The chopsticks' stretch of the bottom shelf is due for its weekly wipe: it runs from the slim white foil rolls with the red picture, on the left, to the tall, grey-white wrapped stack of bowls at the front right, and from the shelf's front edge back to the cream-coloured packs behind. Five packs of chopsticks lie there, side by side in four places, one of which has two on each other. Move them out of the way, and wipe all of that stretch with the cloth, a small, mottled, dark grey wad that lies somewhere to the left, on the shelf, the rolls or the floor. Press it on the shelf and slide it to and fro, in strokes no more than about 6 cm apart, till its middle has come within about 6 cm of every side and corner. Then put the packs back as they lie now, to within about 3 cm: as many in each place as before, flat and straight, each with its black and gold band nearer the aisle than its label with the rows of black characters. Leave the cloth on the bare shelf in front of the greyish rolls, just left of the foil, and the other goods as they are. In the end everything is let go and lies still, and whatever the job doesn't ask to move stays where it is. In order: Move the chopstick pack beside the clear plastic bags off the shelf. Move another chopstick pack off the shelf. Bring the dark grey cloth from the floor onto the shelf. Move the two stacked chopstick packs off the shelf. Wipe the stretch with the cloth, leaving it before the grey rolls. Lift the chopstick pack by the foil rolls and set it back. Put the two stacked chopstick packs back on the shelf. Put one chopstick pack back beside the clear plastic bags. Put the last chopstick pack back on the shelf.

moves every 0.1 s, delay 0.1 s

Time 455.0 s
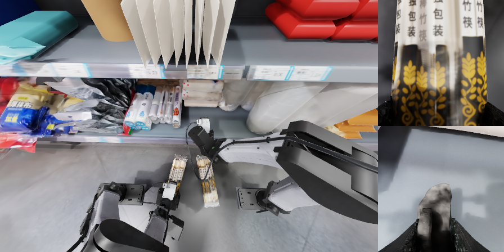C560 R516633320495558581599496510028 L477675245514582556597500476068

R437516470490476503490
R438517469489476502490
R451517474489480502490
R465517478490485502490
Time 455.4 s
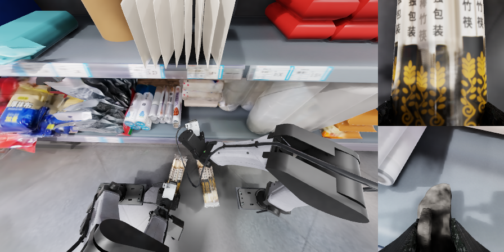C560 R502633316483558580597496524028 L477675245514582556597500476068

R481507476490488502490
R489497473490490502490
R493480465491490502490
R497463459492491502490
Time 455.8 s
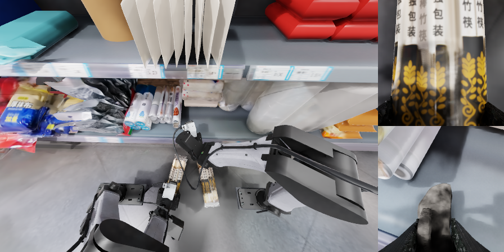C560 R500633313480561577595495529028 L477675245514582556597500476068

R481460468494494504490
R462457483498498508490
R448459494500500511490
R441464501502502512490
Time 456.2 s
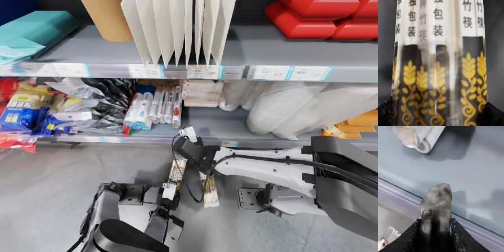C560 R498627302479569569592491537028 L477675245514582556597500476068

R442474503502504510490
R443480504502505509490
R443480505502505509490
R442478506503505511490
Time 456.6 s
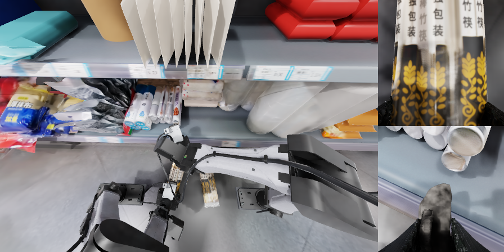C560 R483625302479570569593492537028 L477675245514582556597500476068

R442478507503506511490
R450482519503505511490
R459485531503504510490
R468486537503504510490
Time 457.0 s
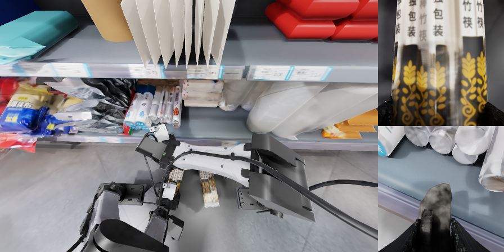C560 R470625304480569569594492535028 L477675245514582556597500476068

R474492536503503510490
R477495529503501510490
R477496521503499510490
R473492516503498512490
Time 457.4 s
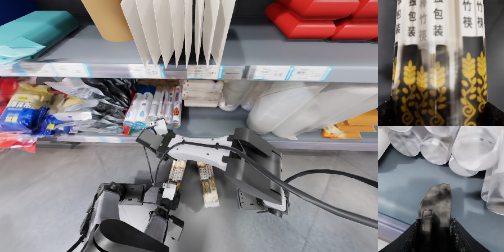C560 R469630313485570570595490530028 L477675245514582556597500476068

R469487514504498514490
R469486513504498515490
R470489512504499514490
R472492510503499513490
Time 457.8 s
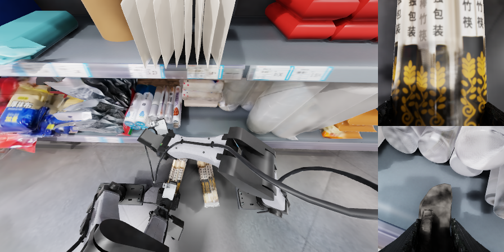C560 R468633314485569570595489531028 L477675245514582556597500476068

R474495510503499513490
R476498509502499512490
R477498508502498511490
R479498507501498510490
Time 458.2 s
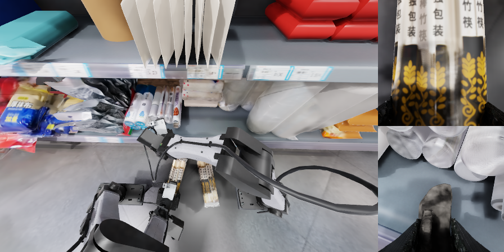C560 R467633315483568571595492530028 L477675245514582556597500476068

R480498506501498510490
R481498505501498509490
R481498505501498509490
R482498505501498509490
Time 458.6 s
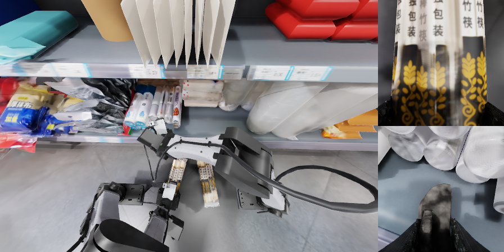C560 R466633316482567572595492530028 L477675245514582556597500476068

R483498504500499508490
R486498502500499506490
R490498501499499505490
R494498499499499503490
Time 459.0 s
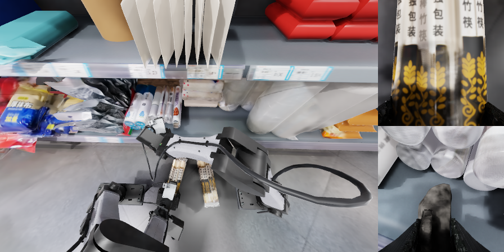C560 R463633317479565573595496530028 L477675245514582556597500476068

R496498498
R498498498
R498498499
R499497500
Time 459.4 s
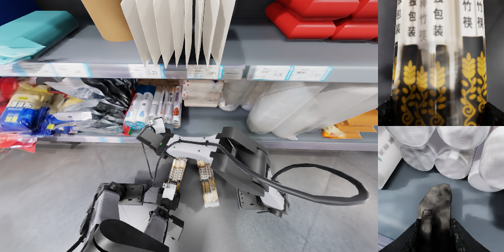C560 R462633317477565572595498531028 L477675245514582556597500476068

R499497500
R501498500
R501498500
R502498501
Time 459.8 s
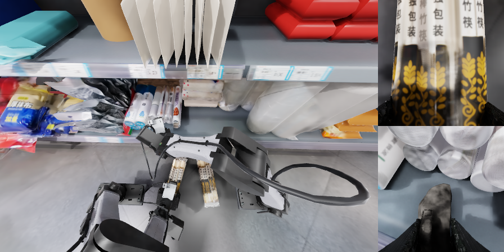C560 R462633317476566572595499532028 L477675245514582556597500476068

R502498501
R502498501
R501498500
R501498500
R502498501
R502498501
R502499501
hold
R501499500500500500530
R501499500500500500530
R501499500500500500525
R500498500
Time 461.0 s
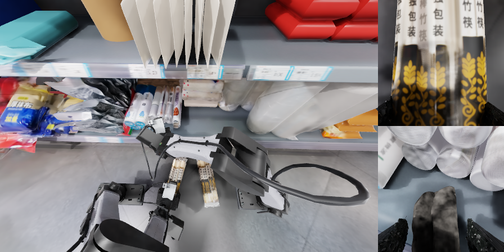C560 R462633317477566571595499532057 L477675245514582556597500476068

R500498501
R499498501
R499498500
R499498500
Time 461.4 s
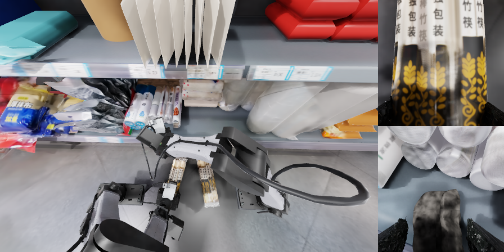C560 R462633317477566571595499532057 L477675245514582556597500476068

R500486498
R501474497
R506456490
R510437485
R518436478502500504500
R526449471503500504500
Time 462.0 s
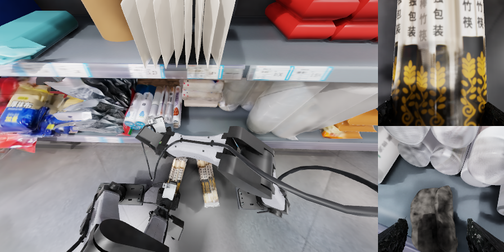C560 R465627315478568570595497532057 L477675245514582556597500476068

R535472467
R527488478
R526490480
R527484480503502503500
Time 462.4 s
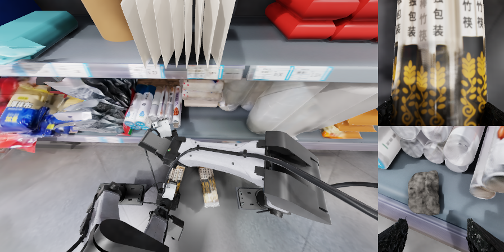C560 R473621306478568570594497533057 L477675245514582556597500476068

R533479474503502504500
R518474483504502507500
R519476485504503507500
R525484484503503506500
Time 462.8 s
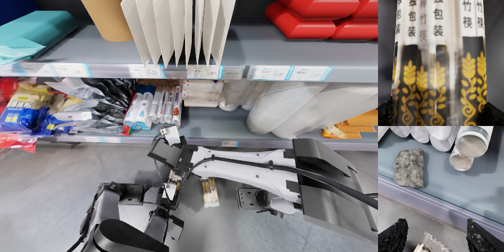C560 R483621298479569569594496533057 L477675245514582556597500476068

R535490478502503504500
R522486485502503505500
R521487488501504506500
R527493488500505504500
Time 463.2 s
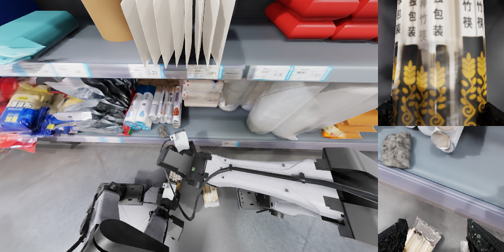C560 R492621292480570568595497531057 L477675245514582556597500476068

R539501483498506502500
R528498487499504502500
R528500488498505501500
R532504487496505501500
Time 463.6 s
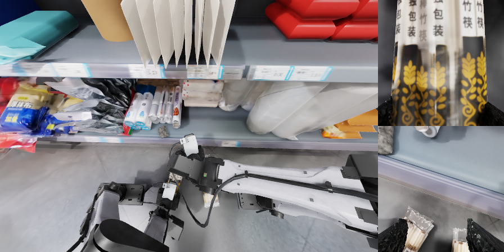C560 R501623288482572567596499527057 L477675245514582556597500476068

R541509484494506499500
R531505487495504500500
R530506486495504500500
R532509484494504500500
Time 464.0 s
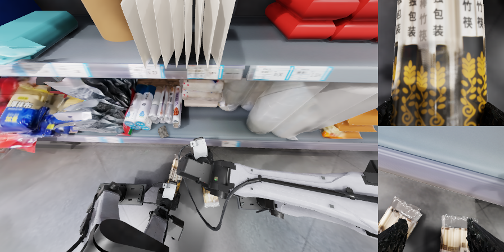C560 R510626285486575565597499522057 L477675245514582556597500476068

R541513481493505499500
R530508485494504500500
R528512484494504500500
R528517482494503500500
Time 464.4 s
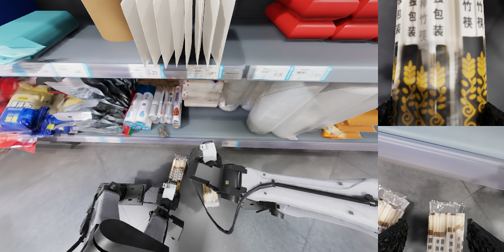C560 R520630281490578561598499518057 L477675245514582556597500476068

R533523479494504499500
R524528478495503501500
R513532478497502502500
R505535478498502503500
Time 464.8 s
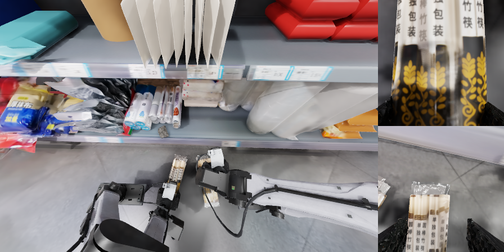C560 R530639274495582557599496515057 L477675245514582556597500476068

R500526486499502504500
R497522482500502505500
R494520477501502506500
R496526469501502504500
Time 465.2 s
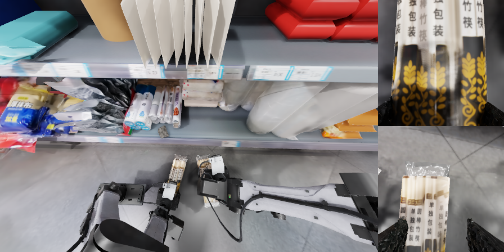C560 R531648268494583555599496516057 L477675245514582556597500476068

R501520467501503503500
R502511469502505504500
R501504473502505504500
R503501479503506502500
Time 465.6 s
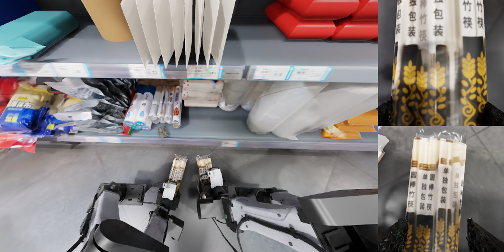C560 R529655255490584553598500518057 L477675245514582556597500476068

R506499487503505500500
R509498490504505498500
R511498493504504497500
R510498494504503496500
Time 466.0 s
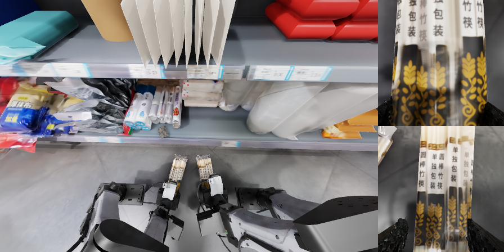C560 R527656249488584553599504515057 L477675245514582556597500476068

R510498496504502496500
R510498497504501495500
R510498497504501495500
R510498496504501495500
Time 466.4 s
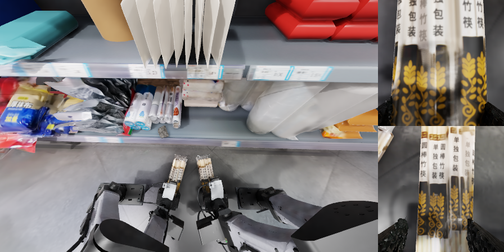C560 R527656245488584553599505514057 L477675245514582556597500476068

R510497499504501495500
R511497502504501495500
R512497504504501494500
R511497505504500494500
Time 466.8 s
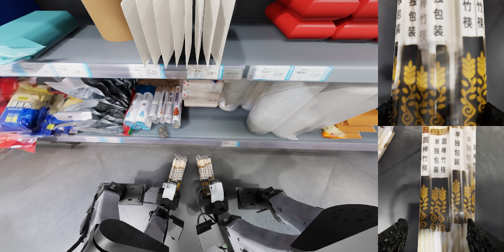C560 R527656244488584553599506513057 L477675245514582556597500476068

R511497504504499494500
R510497504504499494500
R509497504504499495500
R507498504503500496500
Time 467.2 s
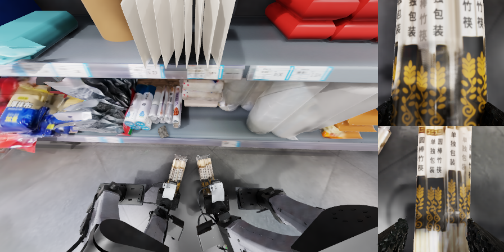C560 R528656244490584554599503513057 L477675245514582556597500476068

R504498504503500498500
R502499503
hold
hold
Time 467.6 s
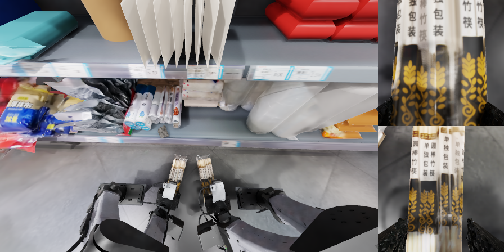C560 R530656245493582556599500513057 L477675245514582556597500476068

hold
hold
R499500499499500500538
R499500499499500500538
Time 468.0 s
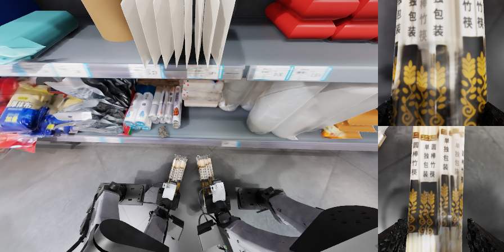C560 R530656245493582557599500513066 L477675245514582556597500476068

R499500499499500500519
hold
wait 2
R494506505499502500500
R489513510499505500500
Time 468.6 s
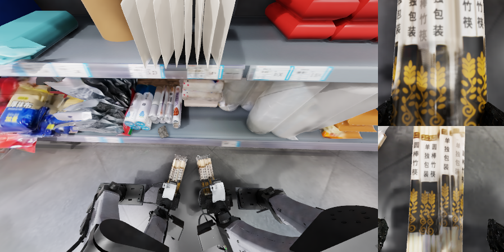C560 R530656245493582557599500513093 L477675245514582556597500476068

R489521510499505500500
R489525506499502502500
R490526501498499504500
R489526499498499505500
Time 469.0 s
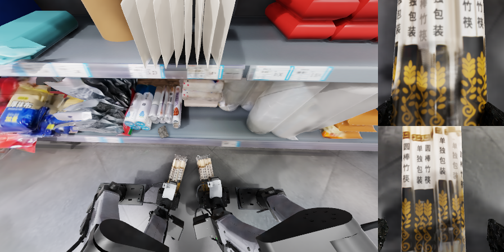C560 R529661248499582558600496508093 L477675245514582556597500476068

R489519499498499505500
R491518499498499505500
R490516499498499505500
R491517499498499504500
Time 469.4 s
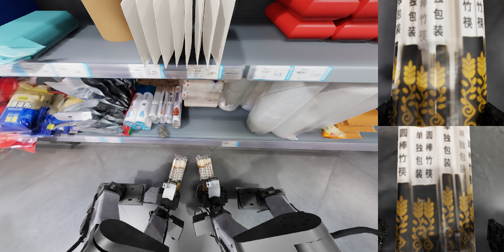C560 R529667248498582558600497508093 L477675245514582556597500476068

R492513499499499504500
R492511499498500504500
R493510499498500504500
R494511500499500504500
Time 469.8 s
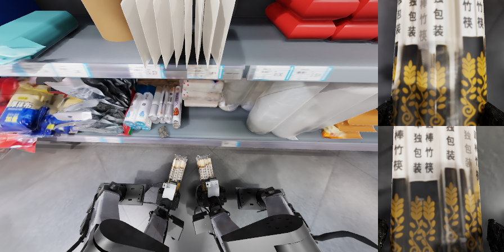C560 R529671248497582558600497509093 L477675245514582556597500476068

R496512500499500503500
R496512500499500503500
R495509500498500504500
R494506500498500504500
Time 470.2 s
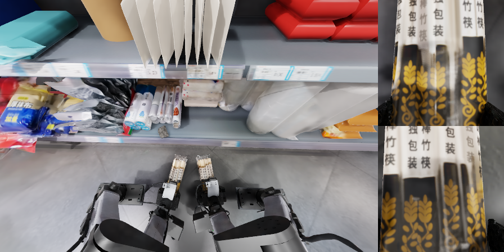C560 R529674248498582558600497509093 L477675245514582556597500476068

R494504500498500504500
R497504500
R498504500
R499503500
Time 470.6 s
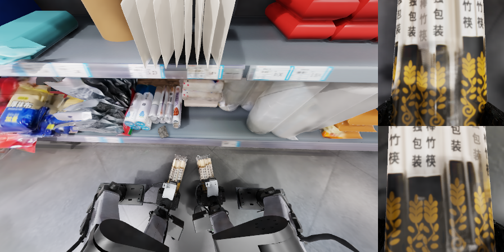C560 R528674248496582557600499508093 L477675245514582556597500476068

R500503501
R502502501
R502502500
R502501500
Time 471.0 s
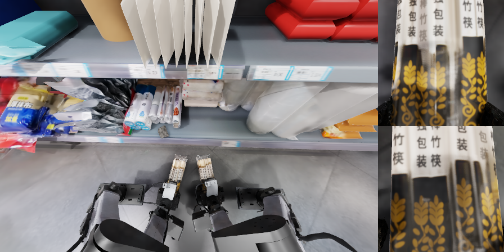C560 R527675248494582557600501508093 L477675245514582556597500476068

hold
hold
hold
R501500499500500499460
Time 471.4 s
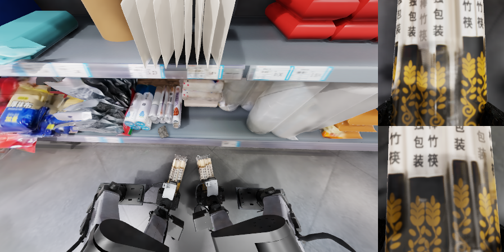C560 R527675248495582556600501509093 L477675245514582556597500476068

R501500499500500499460
R501499500500500500460
R500499500500500500460
R500487500500500500460
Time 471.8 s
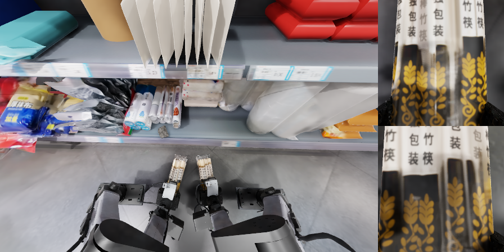C560 R528675248495582556600500509068 L477675245514582556597500476068

R500474500500500500460
R500460500
R499448502502499500490
R503453505504498498490
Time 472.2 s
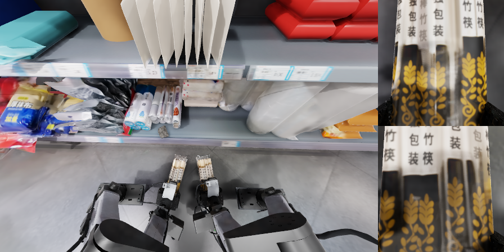C560 R527669247493584553600503508068 L477675245514582556597500476068

R508451507505498496490 L500488500
R513447508505497495490 L500476500
R512440509505497495490 L500459500
R510436508505497496490 L499449500
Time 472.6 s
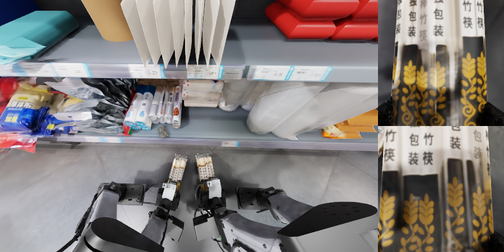C560 R526656246491585553599505510068 L477671245515582555597499476068

R511436510506497495490 L494446502501500503490
R509435510506497495490 L489447504502500506490
R512438525506501496490 L487448505502499507490
R516443540506504496490 L489447504502499507490
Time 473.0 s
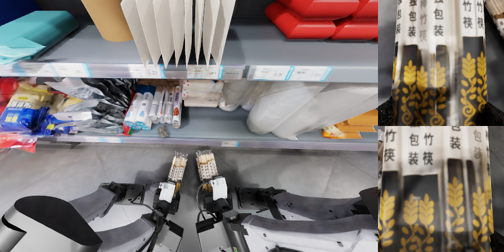C560 R527639247490585552599504512068 L478655244517582554597496476068

R520459550506506496490 L493452502501499505490
R519471550506505495490 L494457502501499505490
R515480548506503497490 L493462502501499505490
R509485535506500498490 L494473501501499504490
